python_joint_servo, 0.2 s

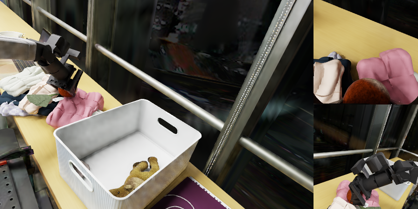R joints 36 152 138 -33 0 0, 519 375 106, 55 41 -73, 58 -81 -1, 60. Camera 310 -412 551, 59 64 -48, 79 -57 21
arm.servo_j([0.623, 2.652, 2.409, -0.572, -0.007, 0.006])
arm.gripper.move(0.060)

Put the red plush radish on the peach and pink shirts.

arm.servo_j([0.624, 2.655, 2.410, -0.566, -0.002, 0.000])
arm.gripper.move(0.020)
